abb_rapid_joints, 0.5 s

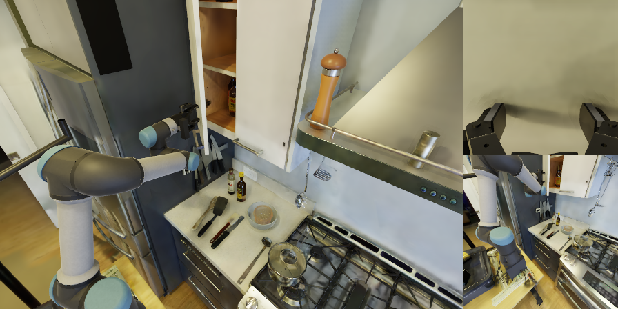R joints -158 -69 96 -208 -106 -270, 659 341 664, 99 11 0, 0 0 -100, 60. Camera 26 -485 1154, 59 56 -58, 68 -73 0
MoveAbsJ [-157.7,-68.6,96.3,-207.9,-106.2,-270.1], vmax, fine, tool0;
g_MoveTo 60.1;

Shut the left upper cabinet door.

MoveAbsJ [-160.2,-65.8,92.2,-206.6,-103.1,-270.1], vmax, fine, tool0;
g_MoveTo 60.3;
